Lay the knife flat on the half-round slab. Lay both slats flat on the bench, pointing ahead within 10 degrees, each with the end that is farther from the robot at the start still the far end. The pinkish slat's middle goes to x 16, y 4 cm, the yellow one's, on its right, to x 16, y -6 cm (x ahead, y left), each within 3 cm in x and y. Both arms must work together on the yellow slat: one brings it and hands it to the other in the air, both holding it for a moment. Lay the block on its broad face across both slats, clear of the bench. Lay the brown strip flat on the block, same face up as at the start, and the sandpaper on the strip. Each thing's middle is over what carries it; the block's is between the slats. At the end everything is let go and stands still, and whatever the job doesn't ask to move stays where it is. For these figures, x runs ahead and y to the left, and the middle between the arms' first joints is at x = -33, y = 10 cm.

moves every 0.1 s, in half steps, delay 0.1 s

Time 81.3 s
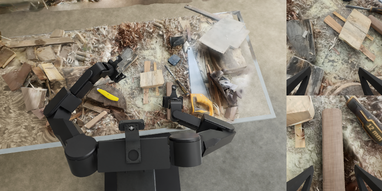C573 R540808336500590544600501497074e603760284 L464779372554580527558488420085e380745306

L484498497
L484498497
L488500497
L496500498
hold
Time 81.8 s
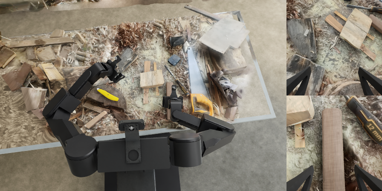C573 R540808336500590544600501497074e602761284 L462779372554580528559488420085e380745305

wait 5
R500514506
R499524510500498500500
R502528508498498498500
R504518506
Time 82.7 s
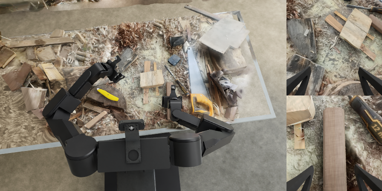C573 R539811337499590544600502499074e602762283 L462779372554580528559488420085e379745305

R504514506
R502514504
R502516502
R502516500
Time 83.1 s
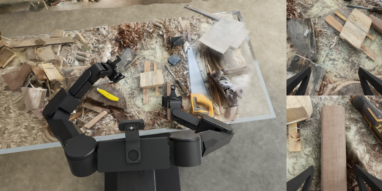C573 R540814338500590544600501499074e601762282 L462779372554580528559488420085e379745305

R502516502
R502512500
R502508500
R500504502
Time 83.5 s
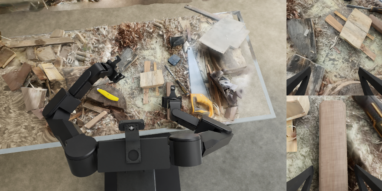C573 R540816339500590544600501499074e601763282 L462779372554580528559488420085e379745305

R500502500500500500460
R500502500500500500460
R500500500500498500460
R502500500500500500460
